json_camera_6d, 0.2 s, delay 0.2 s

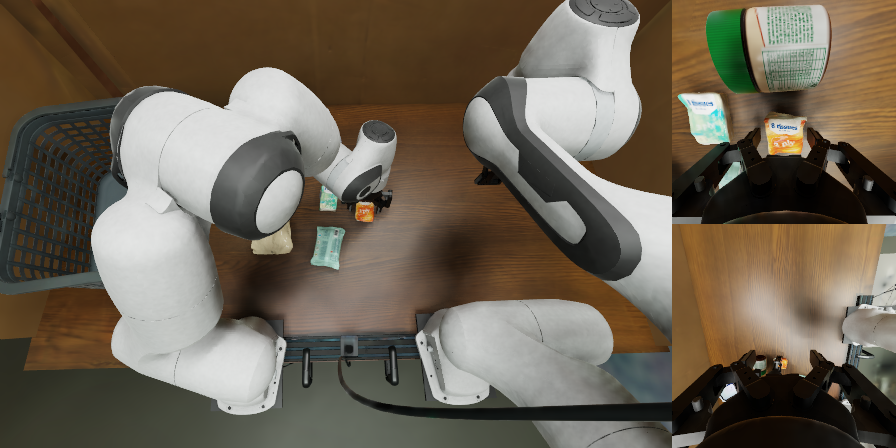R 285 -128 655, 0 31 95, 2 95 -31, 85. L 83 -47 955, -1 44 90, 100 9 -3, 72. Camera 907, 0 -33 -94
{"right": {"position": [0.285, -0.128, 0.655], "rotation": [1.000, -0.024, 0.007, 0.025, 0.950, -0.311], "gripper": 0.085}, "left": {"position": [0.083, -0.047, 0.955], "rotation": [0.093, -0.895, 0.436, 0.996, 0.090, -0.029], "gripper": 0.072}}

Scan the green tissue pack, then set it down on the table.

{"right": {"position": [0.271, -0.127, 0.666], "rotation": [0.996, -0.085, 0.031, 0.090, 0.946, -0.312], "gripper": 0.078}, "left": {"position": [0.036, -0.078, 0.857], "rotation": [0.069, -0.907, 0.416, 0.998, 0.065, -0.023], "gripper": 0.072}}
